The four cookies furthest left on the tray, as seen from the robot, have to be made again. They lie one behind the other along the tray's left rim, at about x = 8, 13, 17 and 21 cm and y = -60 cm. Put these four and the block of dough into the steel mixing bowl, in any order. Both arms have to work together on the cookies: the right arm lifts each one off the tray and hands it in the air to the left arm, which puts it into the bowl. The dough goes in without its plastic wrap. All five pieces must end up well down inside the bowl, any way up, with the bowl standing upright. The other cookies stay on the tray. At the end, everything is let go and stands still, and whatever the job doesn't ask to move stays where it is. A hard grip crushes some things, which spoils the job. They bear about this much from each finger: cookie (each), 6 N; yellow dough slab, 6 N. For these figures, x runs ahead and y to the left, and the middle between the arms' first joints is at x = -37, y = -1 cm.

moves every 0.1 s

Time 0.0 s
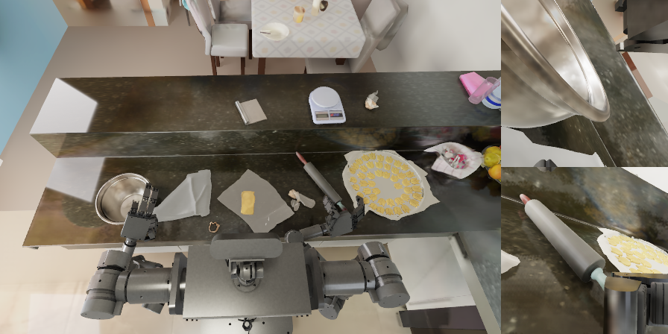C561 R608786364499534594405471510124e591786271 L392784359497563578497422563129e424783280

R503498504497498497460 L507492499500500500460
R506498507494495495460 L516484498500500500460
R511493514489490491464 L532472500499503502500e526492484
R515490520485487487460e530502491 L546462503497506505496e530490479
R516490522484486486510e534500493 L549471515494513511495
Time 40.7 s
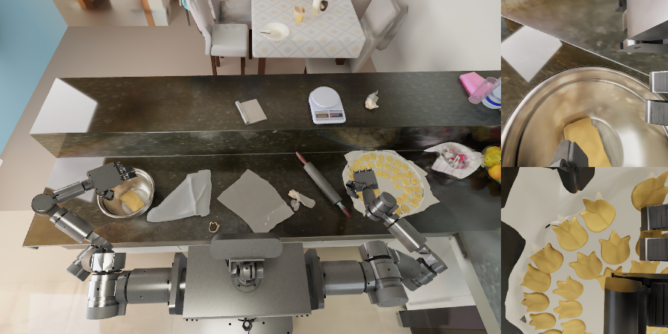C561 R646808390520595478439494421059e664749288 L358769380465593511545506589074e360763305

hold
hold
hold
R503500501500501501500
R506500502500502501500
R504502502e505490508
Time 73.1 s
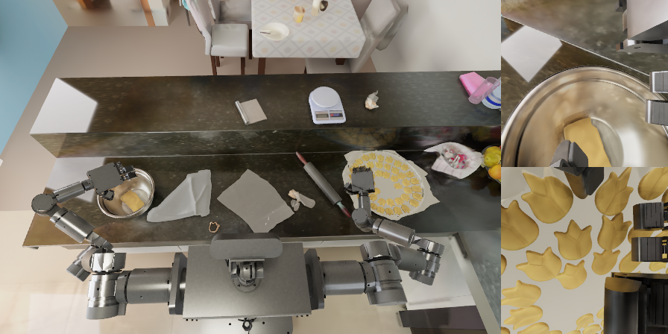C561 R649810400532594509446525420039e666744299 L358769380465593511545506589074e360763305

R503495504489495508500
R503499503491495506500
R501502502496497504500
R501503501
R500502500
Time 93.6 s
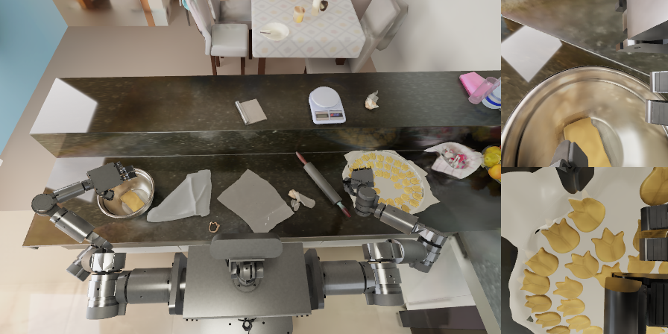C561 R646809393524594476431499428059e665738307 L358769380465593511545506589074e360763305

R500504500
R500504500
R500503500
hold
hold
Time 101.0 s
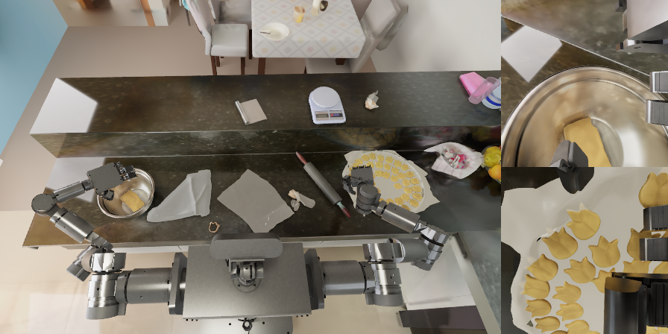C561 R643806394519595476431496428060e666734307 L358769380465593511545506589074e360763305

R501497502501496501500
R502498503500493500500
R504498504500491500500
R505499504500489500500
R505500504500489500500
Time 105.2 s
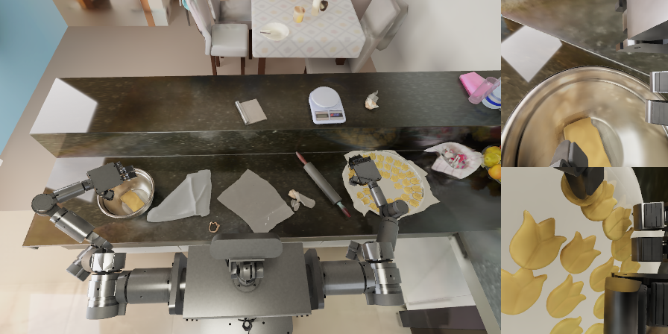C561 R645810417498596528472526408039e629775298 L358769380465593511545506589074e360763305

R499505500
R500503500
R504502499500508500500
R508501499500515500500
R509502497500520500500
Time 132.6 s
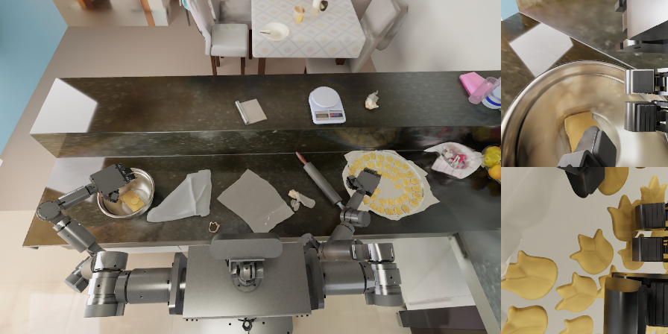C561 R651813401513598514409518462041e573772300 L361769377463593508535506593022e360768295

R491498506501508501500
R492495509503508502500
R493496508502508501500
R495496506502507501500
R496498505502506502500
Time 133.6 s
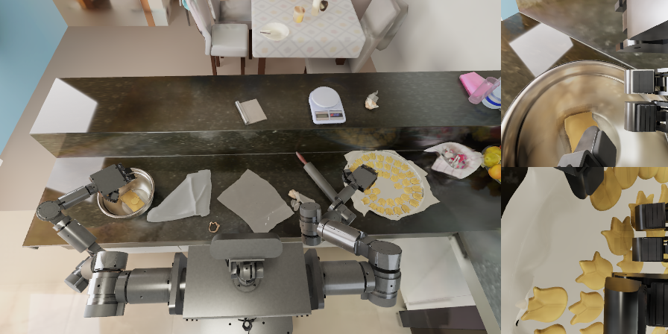C561 R647810405514598515404517476041e564753318 L361769377463593508535506593022e360768295

R504493509501486496500
R506497509500483494500
R508500510500482494500
R508502507499486494500e532531477
R507502504499490494500e523515489
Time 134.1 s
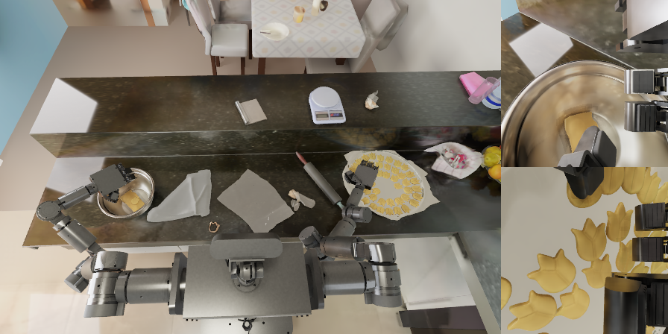C561 R650809410516596522416525452041e576772304 L361769377463593508535506593022e360768295

R504501502500495497500
hold
hold
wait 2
R501504500499499500500
R502508499
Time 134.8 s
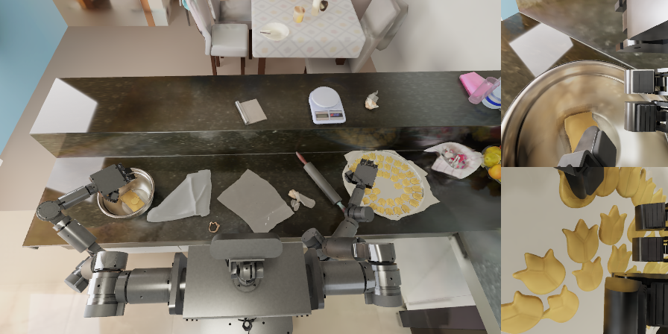C561 R651809411517596523419526448041e580773304 L361769377463593508535506593022e360768295

R503508499
R500506500
R500504500
R500504500
R499502500499502500500
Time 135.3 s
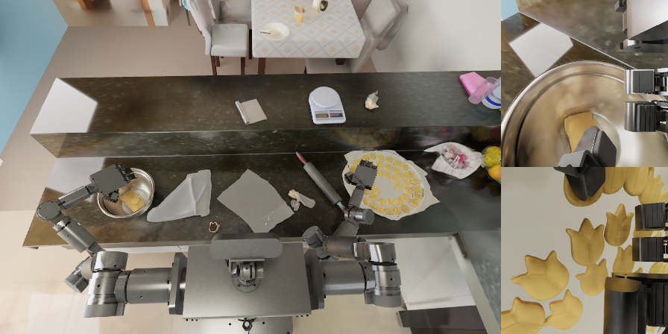C561 R651811411517596523418527449039e579772305 L361769377463593508535506593022e360768295

R498501498499503500500
R497501497500504500500
R497500497500506500500
R495500497500506501500
R495500498501505501500
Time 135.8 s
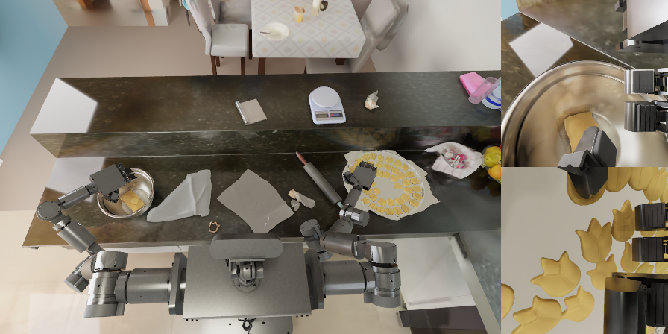C561 R650812409520596520414527456038e573768309 L361769377463593508535506593022e360768295

R496500498501504500500
R497500498500504501500
R499498500
R500497501
R502493501
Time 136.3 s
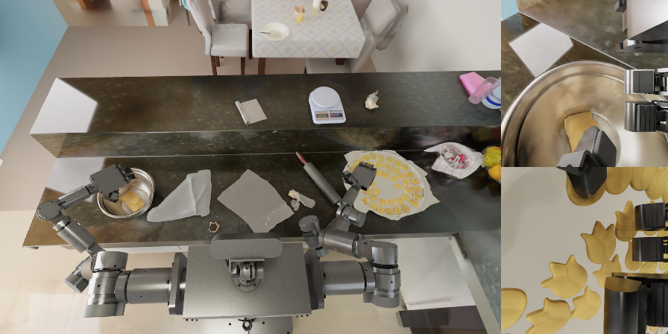C561 R649811409520596519412526460040e570765311 L361769377463593508535506593022e360768295

R503490501
R499493493492494499500
R490502485488492496500
R503493484488495496500e591558426
R504494490490496499500e606557430
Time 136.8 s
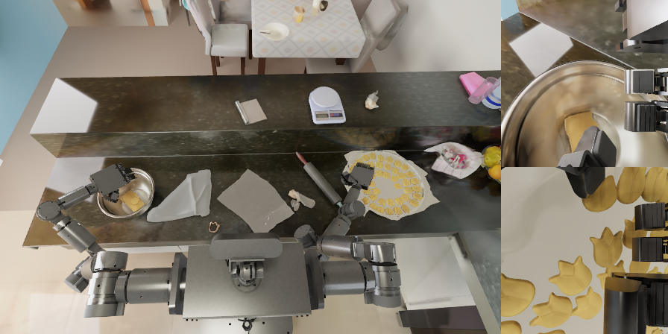C561 R646811407517598511416520450041e571769305 L361769377463593508535506593022e360768295

R505489484484492498500e652559421
R503485477478488497500e689554417
R502487470472486497500e723545417
R501491464467486498500e751530423
R503495463470490498500e757514431
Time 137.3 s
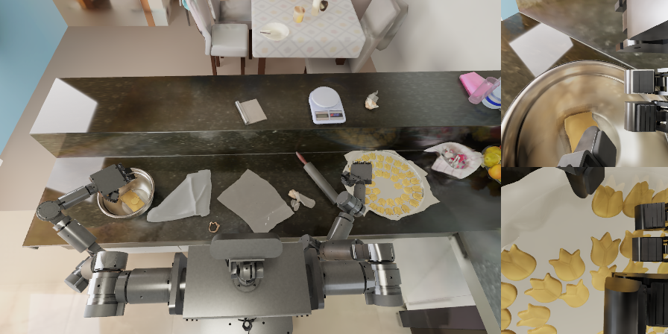C561 R643807404517598494429507430041e580775301 L361769377463593508535506593022e360768295

R506497463474495496500e750492443
R505500470481499495500e720477455
R506501484492500495500e681465471
R503500496e659460479
R500500500e653459482
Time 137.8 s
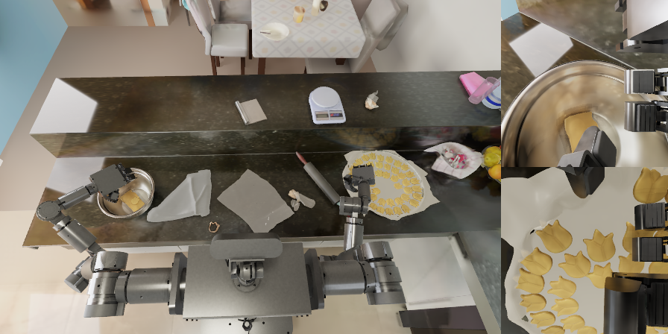C561 R645806395521595476431497428041e602783292 L361769377463593508535506593022e360768295

Re653459483
Re653459483
R500500499499500500520
R500500499499500500520
R500502500500500500507e483498505
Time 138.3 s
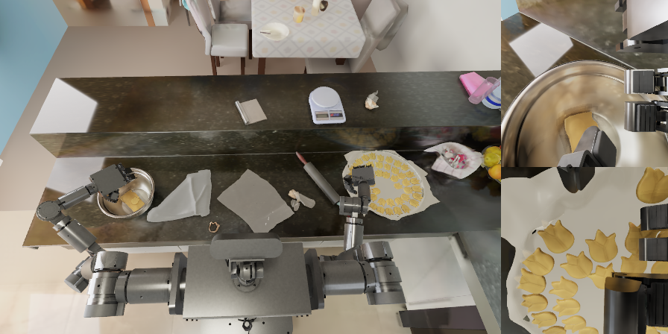C561 R646807395522594475431497428058e601783293 L361769377463593508535506593022e360768295

R500504500e478497507
R497505501
R499504500
R500502500
Re491498504
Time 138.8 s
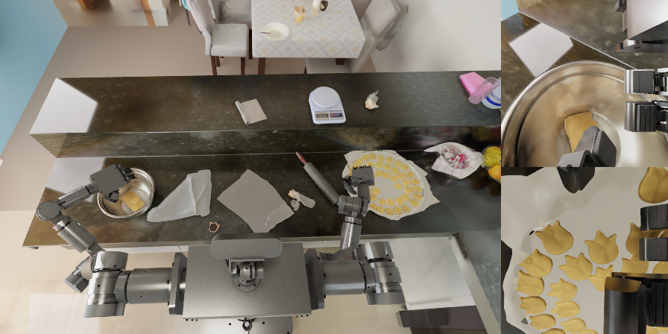C561 R646809395522594475431497427058e596782294 L361769377463593508535506593022e360768295

Re491498504
hold
hold
hold
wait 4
R499502500501500501500
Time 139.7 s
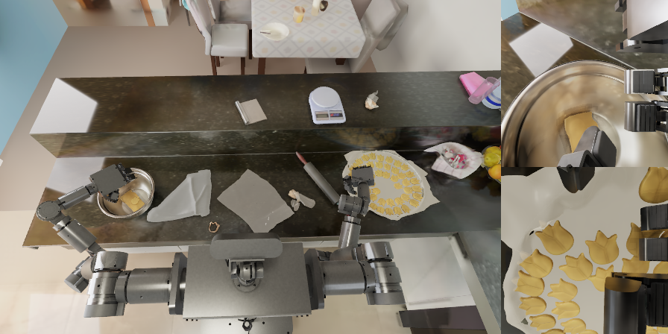C561 R646809395521595475431497427058e594781295 L361769377463593508535506593022e360768295

R497503501
R498504501e483496506
R500504500e480494508
R498502501
R499501501
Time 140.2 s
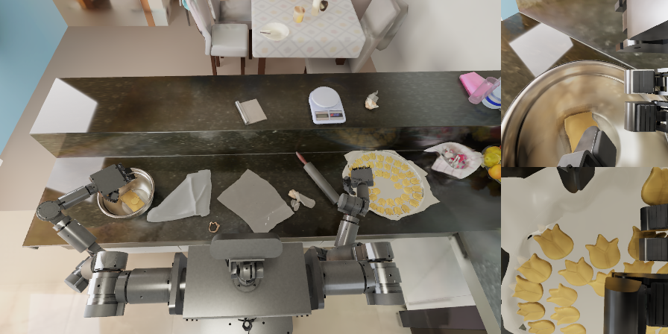C561 R645810395521595476431497427058e589780296 L361769377463593508535506593022e360768295

R497501500501501502500
R496500500501501503500e491496506
R496499501e490495507
R495499502500500502500
R496499501
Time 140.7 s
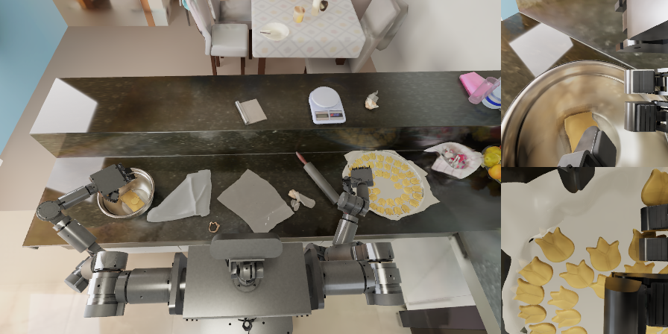C561 R644810395519595476431495428059e586779298 L361769377463593508535506593022e360768295

R495499501
R496499501
R498499501
R498499501
R498498501e495497504
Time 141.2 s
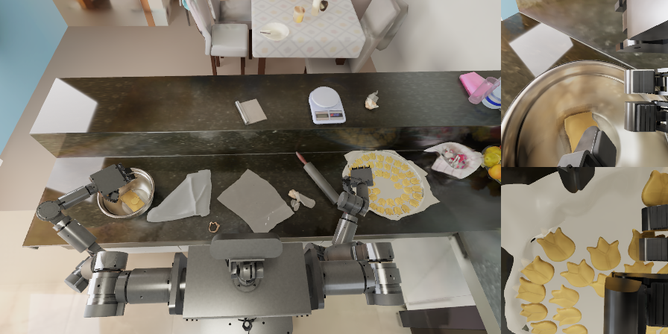C561 R644809395520595475431496428059e585778298 L361769377463593508535506593022e360768295

R498498501e494497504
R497498501
R498497501
R498497501
R498497501
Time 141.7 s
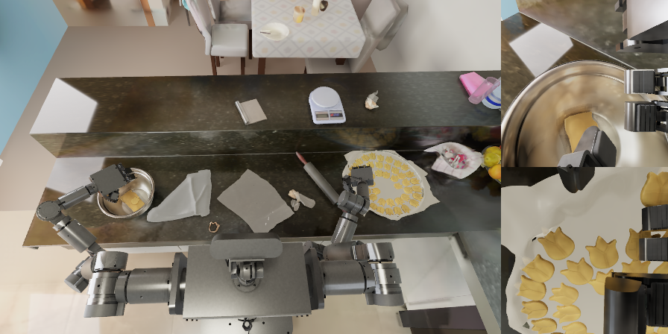C561 R644808395519595475431496428059e584777300 L361769377463593508535506593022e360768295

R498497501
R498498500
hold
hold
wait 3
R498499501
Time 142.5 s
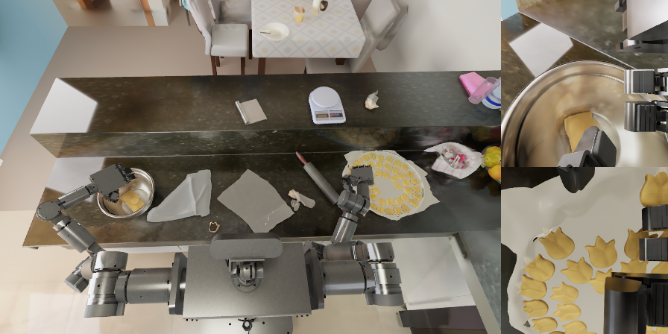C561 R644807395519595476431495428059e584777300 L361769377463593508535506593022e360768295

R497497501
R499497501500498501500
R500498502500496501500
R501498504501493501500
R502498504501491501500
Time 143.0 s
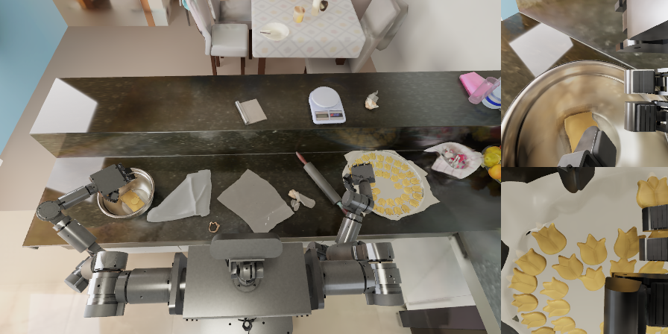C561 R644805397520596478437496422059e591779299 L361769377463593508535506593022e360768295

R503500503500490501500
R503501503500489500500
R504500504500489500500
R504501504500489501500
R503501504500489500500
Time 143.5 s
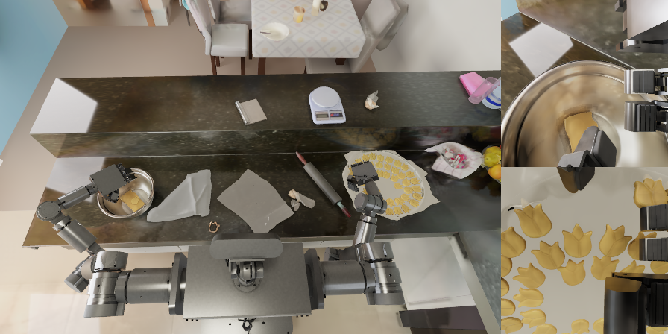C561 R646805399524596483454496411058e609781296 L361769377463593508535506593022e360768295

R503501504500490500500
R503501504500492501500
R503502504500492501500
R502504503500494500500
R502505502500497500500
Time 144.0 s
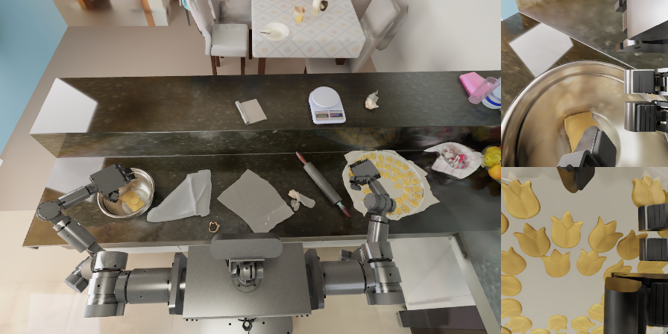C561 R648806402527596487467497406057e622779294 L361769377463593508535506593022e360768295

R502505502
R502504501
R503503501
R505503501
R505502501
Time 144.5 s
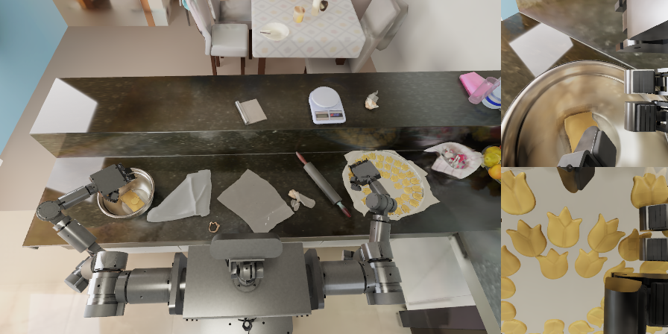C561 R649808402526596487468496405058e625778294 L361769377463593508535506593022e360768295

R505500502
R503500501
hold
hold
hold
R502497500500499500482
